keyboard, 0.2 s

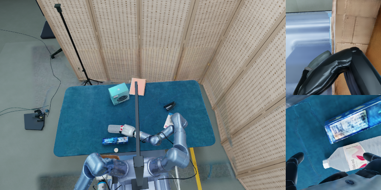R -108 1288 468, -2 99 16, -94 -7 33, 105, tips 10 68 137, 5 159 139, -8 82 87, -26 81 81, -40 82 67. L -285 1390 186, 11 99 3, -7 -2 100, 3, tips 11 104 97, 31 109 128, 33 87 88, 41 86 64, 54 83 52. Camera 1378, 1 84 55, 100 -1 0

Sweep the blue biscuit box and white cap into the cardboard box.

R> a9 f3 s1 q1 l1 L> d5 f11 w2 x3
